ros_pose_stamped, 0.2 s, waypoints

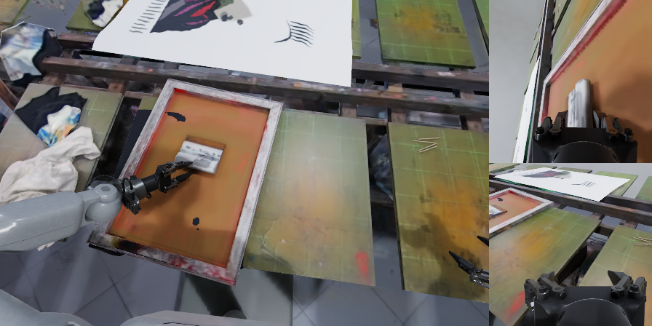R 294 -565 197, 70 40 -59, 50 -87 0, 89. L 494 185 46, 61 -67 -42, -49 8 -87, 45. Camera 136 -36 896, 42 4 -91, 10 -100 0
right_pose: {position: {x: 0.2942, y: -0.5651, z: 0.1971}, orientation: {x: -0.861, y: -0.229, z: -0.438, w: 0.119}}
right_gripper: {position: 0.0894}
left_pose: {position: {x: 0.4943, y: 0.1847, z: 0.0459}, orientation: {x: -0.423, y: 0.727, z: -0.528, w: 0.115}}
left_gripper: {position: 0.0454}

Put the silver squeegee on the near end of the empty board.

left_pose: {position: {x: 0.5140, y: 0.1779, z: 0.0330}, orientation: {x: -0.420, y: 0.728, z: -0.529, w: 0.115}}
left_gripper: {position: 0.0456}
